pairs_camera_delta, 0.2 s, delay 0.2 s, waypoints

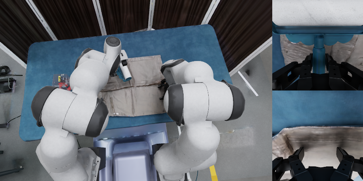R 158 14 1157, -49 31 82, 8 95 -31, 70. L -161 -117 1131, -16 35 92, 37 89 -27, 27. Camera 1116, 1 -32 -95

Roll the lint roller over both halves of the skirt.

R: position x=+3 y=+4 z=+7 rotation rx=-0.4 ry=+0.6 rz=-0.5 grip=-1 | L: position x=+16 y=+17 z=+38 rotation rx=-1.6 ry=-0.7 rz=-3.6 grip=-27
